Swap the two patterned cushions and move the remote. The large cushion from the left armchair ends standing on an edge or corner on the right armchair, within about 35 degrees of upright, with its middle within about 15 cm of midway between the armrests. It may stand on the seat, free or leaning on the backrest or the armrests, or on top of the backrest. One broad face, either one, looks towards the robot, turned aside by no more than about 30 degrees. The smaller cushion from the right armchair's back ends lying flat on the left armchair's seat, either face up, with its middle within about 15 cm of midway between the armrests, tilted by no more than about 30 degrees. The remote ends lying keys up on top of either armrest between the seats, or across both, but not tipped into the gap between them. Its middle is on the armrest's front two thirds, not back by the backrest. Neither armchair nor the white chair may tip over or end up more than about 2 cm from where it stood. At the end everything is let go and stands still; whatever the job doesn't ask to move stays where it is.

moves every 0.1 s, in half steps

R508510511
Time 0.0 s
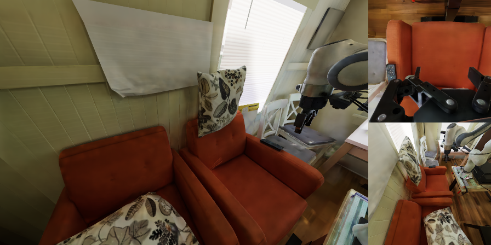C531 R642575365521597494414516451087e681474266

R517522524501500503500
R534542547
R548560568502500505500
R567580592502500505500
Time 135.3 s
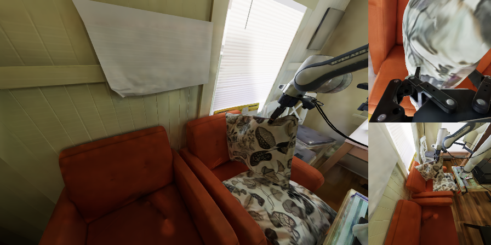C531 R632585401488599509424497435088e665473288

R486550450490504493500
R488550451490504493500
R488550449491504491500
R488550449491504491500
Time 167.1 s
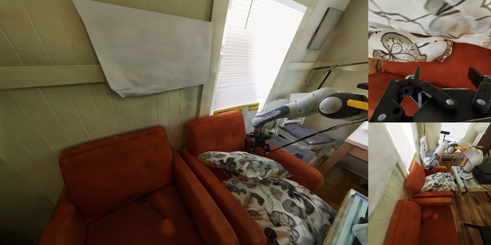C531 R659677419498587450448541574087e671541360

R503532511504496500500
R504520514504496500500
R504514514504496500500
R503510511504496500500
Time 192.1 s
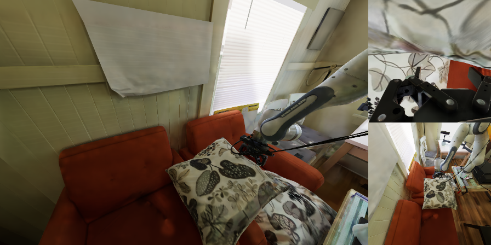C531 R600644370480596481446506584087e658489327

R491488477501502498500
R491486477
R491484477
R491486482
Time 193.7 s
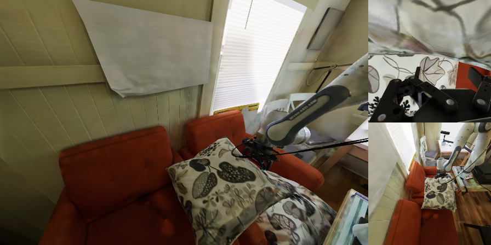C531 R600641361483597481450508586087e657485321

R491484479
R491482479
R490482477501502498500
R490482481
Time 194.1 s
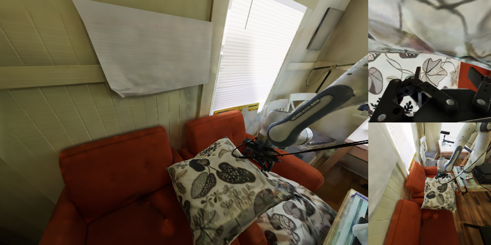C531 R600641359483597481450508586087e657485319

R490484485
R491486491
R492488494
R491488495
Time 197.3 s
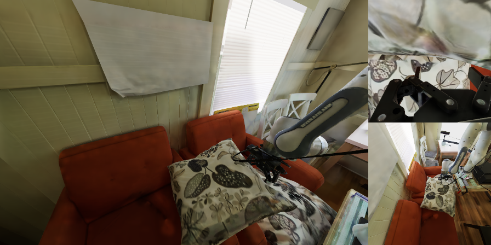C531 R597640345479596483459507591087e655482313

R501498494504500505500
R501498494
R501498494504500505500
R502498496
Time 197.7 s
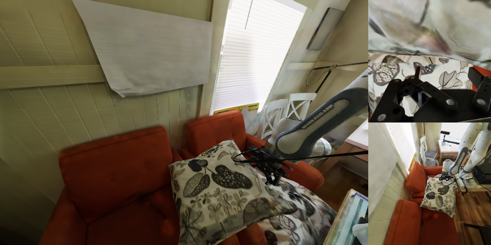C531 R597641342478596484461507592087e655482312

R502498496
R500498496505500503500
R499498493505500503500
R500498496505498503500
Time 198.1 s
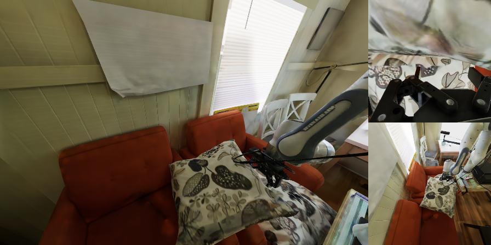C531 R597641340478596485463506593087e655481312

R500498496504498505500
R500496496504500505500
R500496496504500505500
R500498500
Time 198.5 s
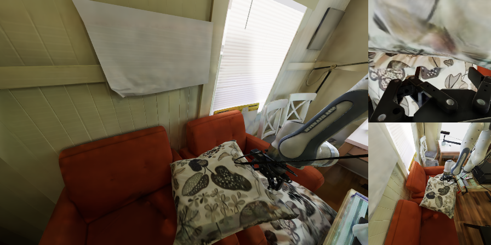C531 R596641337476596485464506593087e655481312

R499498497505498503500
R497498496505498503500
R497498494504500505500
R496498498
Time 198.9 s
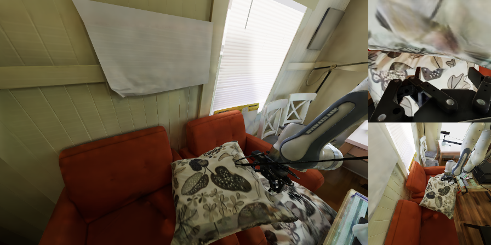C531 R596641335476596486466505594087e655481311

R496498498
R495500497504500505500
R494500495504500505500
R493500496e497504505
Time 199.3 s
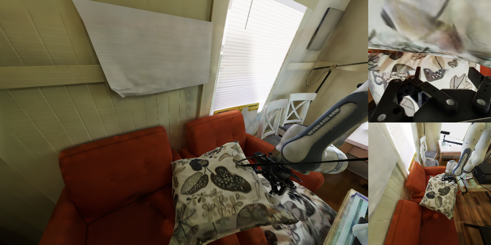C531 R597641333475596487467504594087e655481311

R493502501
R492502507
R491500509
R489500508
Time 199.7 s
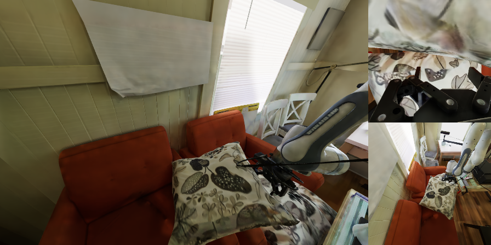C531 R597641332475596487468504594087e655481311

R488500510
R489500508
R488500505
R489502503
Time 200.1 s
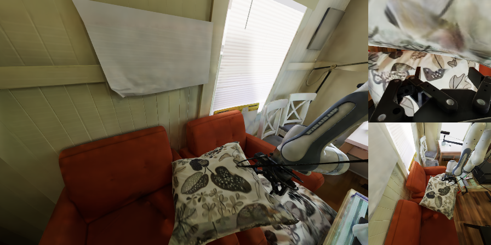C531 R597641333475596489466502594087e655481311

R490502502
R491502500
R494504499
R495504497
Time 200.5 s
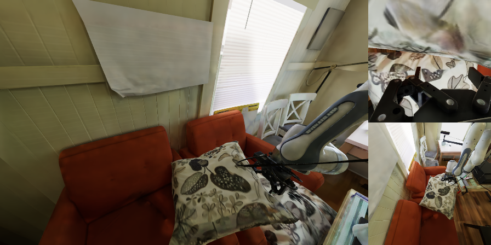C531 R596640334474596489466502594087e655481311

R497506496
R497504496
R499504497
hold
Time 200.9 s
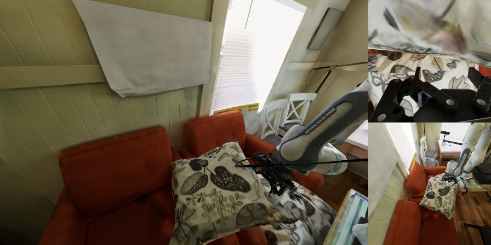C531 R596641333474596488466502594087e655481312

hold
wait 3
R507502504
R514506507
R519508510
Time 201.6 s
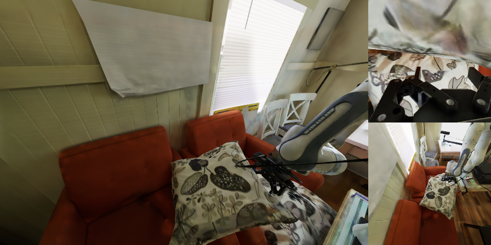C531 R596641333474596488466502594087e655482312

R525512513
R534512520
R543512525
R553506532
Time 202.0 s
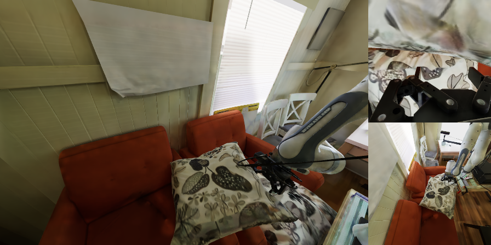C531 R599642336473596489465501594087e656482314

R559500538
R566492542500500500500
R572484544499496502500
R569468554506486510500
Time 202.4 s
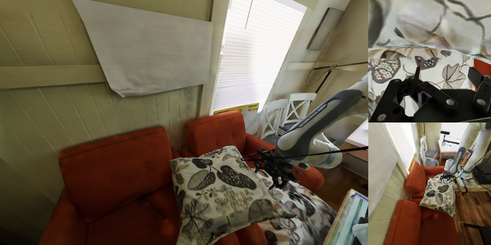C531 R606643343472595489465500593087e660482316

R564454563514476516500
R555440567520470522500
R550436569523466525500e513462414
R546434567525466526500
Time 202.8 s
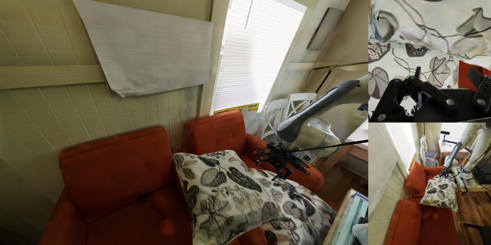C531 R612638352461592492452487587087e667480313

R544434566525464525500
R542432567527464526500
R544432566527464526500
R547434565526466527500
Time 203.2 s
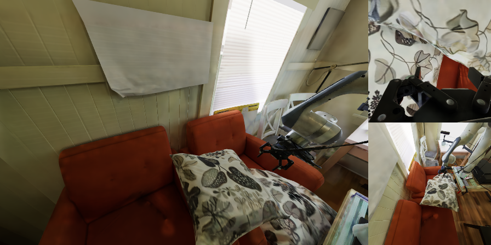C531 R615630363449586495439468572087e668477307

R547436565525466526500
R535440562524466528500
R526444559525464526500
R503454551523462525500
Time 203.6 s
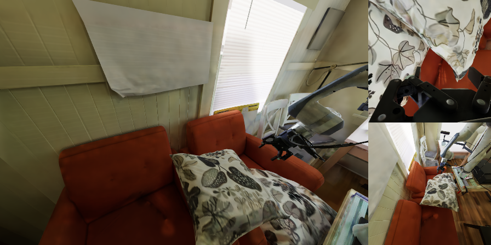C531 R618622373437577498435448556087e671477307

R485464546521462525500
R460478542520460526500
R445488541519460528500
R462500530509470521500
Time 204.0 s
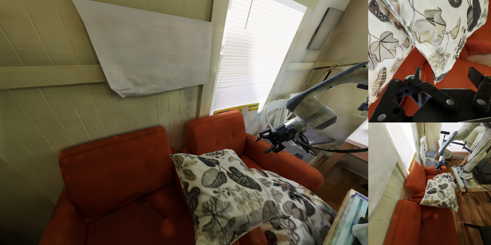C531 R612617380429571496433435537087e674478310

R463504528508472520500
R465502524508472520500
R465498524509472518500
R478500516506480514500
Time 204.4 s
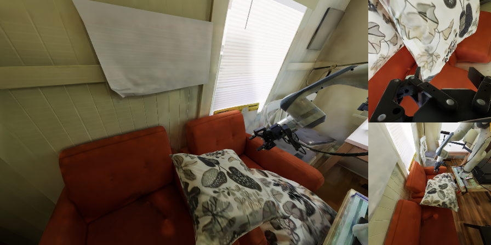C531 R604617385423563491437426524087e680483320

R482500513503482511500
R486502506504482509500
R486500504503482506500
R486500504503484506500
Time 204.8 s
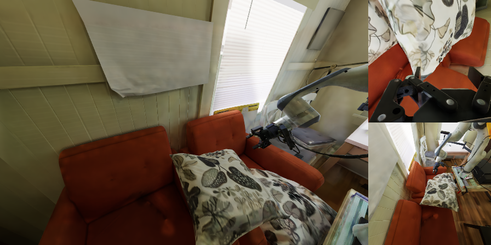C531 R601616388420559489440422517087e682487325

R489500503502484505500
R490500502502484505500
R493500501502484505500
R496502500502486505500
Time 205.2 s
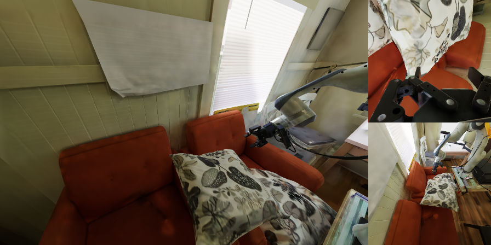C531 R598616390418557487442419512087e683488327

R501504498501488503500
R505504494497490501500e498506508
R509504491496492498500e496502503
R512504490496492498500
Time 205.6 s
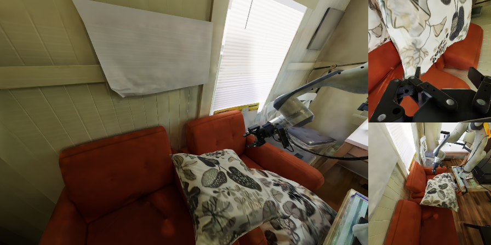C531 R596616390418555487443418511087e684490329

R512502490496492498500
R514502491496492498500
R513502493496494498500
R509502496
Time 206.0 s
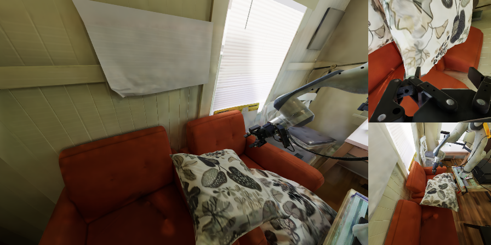C531 R598616390418555484443418509087e684490329

R502500496
hold
hold
hold
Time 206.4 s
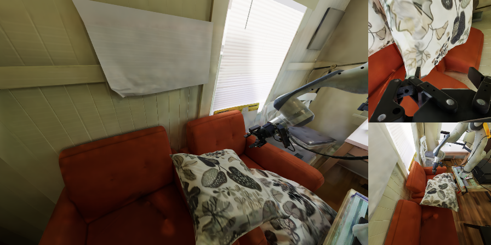C531 R598616389419556483442419510087e684490329

hold
hold
hold
R503516508500498504500
R505532516499496511500
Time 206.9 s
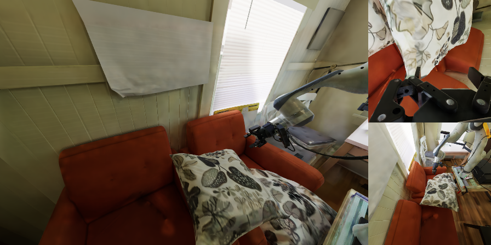C531 R598616389419556482442419509087e684491330

R507562531497492523500
R506588544496488534500
R503610556496486543500
R501622564496486547500
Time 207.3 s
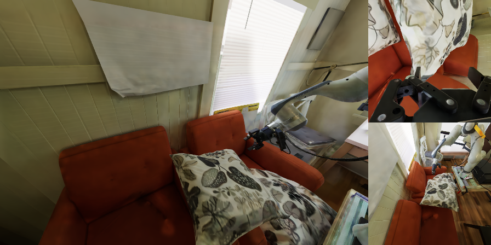C531 R601626393415545475451413509087e690503341

R495612561495488545500
R491596556497490539500
R487568545500494530500
R487542538504494522500
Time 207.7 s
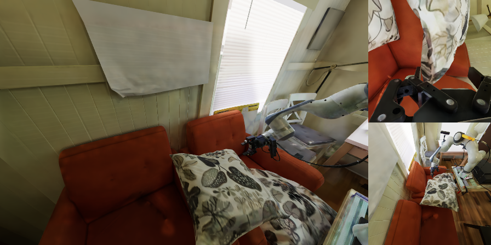C531 R602642399409529469466407512087e697527353

R486516527506496514500
R488498519507496508500
R490490511506498505500
R493490505507498504500
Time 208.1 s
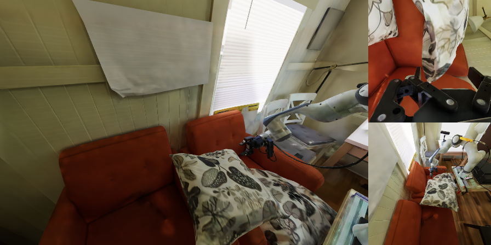C531 R601644402409525468470405511087e697533355

R496492503507498504500
R497492501505500503500
R497492501
R498494499
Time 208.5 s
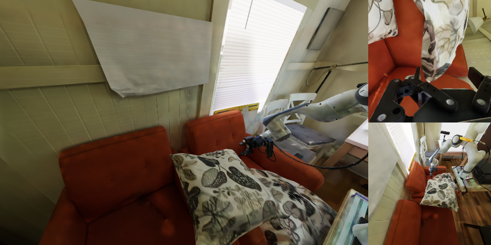C531 R601643402409525468470405510087e697533355

R498494499
R497494501
R497494501
R497494501
R500494500
R500496500
R502496501
R502496501
R502496501
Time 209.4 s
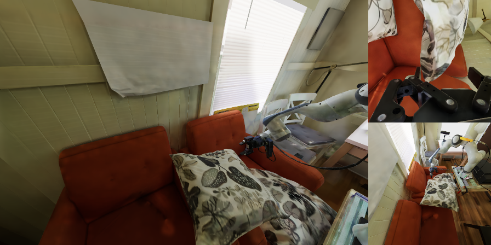C531 R600643402408525468471405509087e697533355

hold
hold
hold
R502500496
